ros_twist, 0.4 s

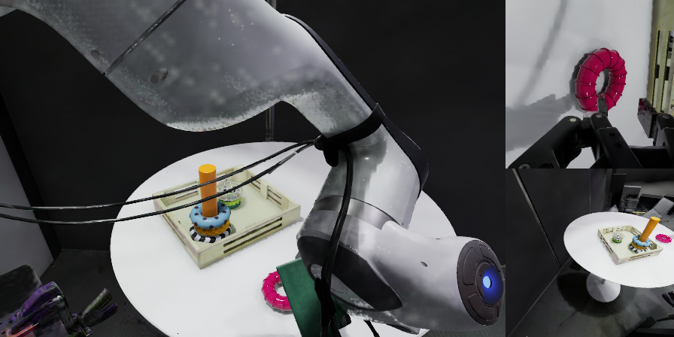R 528 -243 87, 21 67 -71, 19 68 70, 36. Camera 183 -475 548, 61 63 -49, 72 -70 -1

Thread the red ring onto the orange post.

twist: {linear: {x: -0.001, y: -0.034, z: -0.006}, angular: {x: -0.01, y: 0.02, z: -0.01}}
gripper: {position: 0.036}
